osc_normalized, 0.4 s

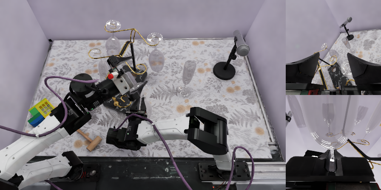R 243 26 200, 97 -17 -19, 16 98 -7, 9. L 243 34 381, 57 -82 7, -67 -51 -53, 91. Camera -190 3 940, 52 2 -85, 0 -100 -2

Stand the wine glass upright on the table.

[-0.017, -0.031, 0.000, -0.007, 0.001, 0.002, 1.00, 0.000, 0.000, 0.000, 0.000, 0.000, 0.000, -0.99]
